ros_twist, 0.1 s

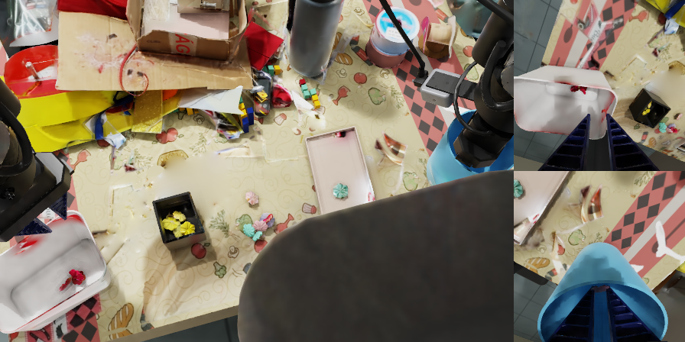R 311 -343 99, 1 0 -100, 61 -79 0, 17. L 356 253 156, 0 0 -100, 50 -86 0, 23. Camera 101 46 836, 34 -10 -93, -27 -96 0

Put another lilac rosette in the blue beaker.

right_twist: {linear: {x: -0.010, y: 0.000, z: -0.075}, angular: {x: 0.00, y: 0.04, z: -0.01}}
right_gripper: {position: 0.000}
left_twist: {linear: {x: 0.000, y: 0.000, z: 0.000}, angular: {x: 0.00, y: 0.00, z: 0.00}}
left_gripper: {position: 0.022}
